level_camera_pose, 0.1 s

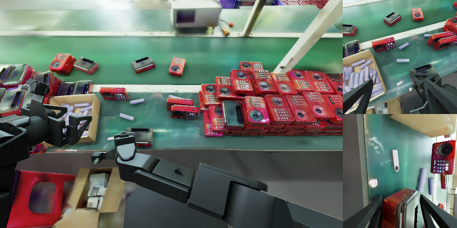R -182 564 210, -34 63 70, -2 -75 66, 57. L -258 355 202, 25 64 73, 94 1 -33, 77. Base. Camera 597, 0 86 50, 100 0 0
R454641303466563570498425566057 L436589301525564573594501467077 B500500500

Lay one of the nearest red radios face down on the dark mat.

R454640301466564568499427568058 L436589301525564572594501467078
